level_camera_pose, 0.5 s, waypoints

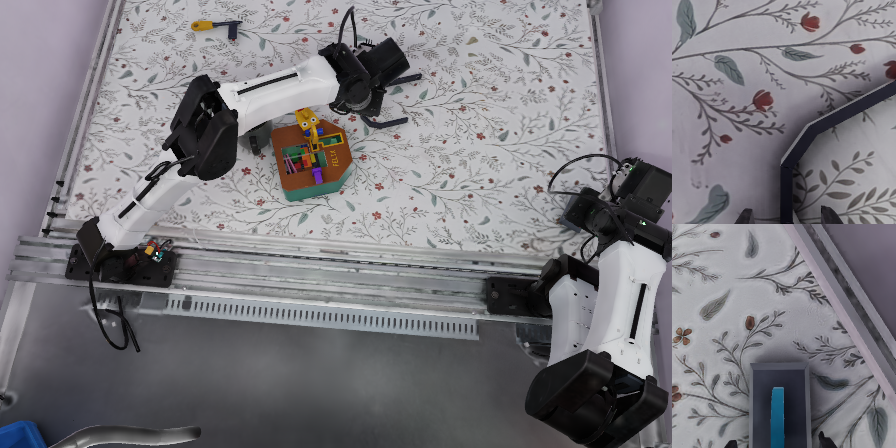R 483 791 286, 29 84 47, 85 0 -53, 39. L 53 826 546, 9 89 45, 98 1 -22, 32. Camera 854, 0 95 31, 100 -1 0
R621698321529584547585500447039 L513707386509589545598501478032

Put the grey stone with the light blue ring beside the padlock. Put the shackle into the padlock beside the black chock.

R622699324531582548584500446040 L514710389510588546598500479032
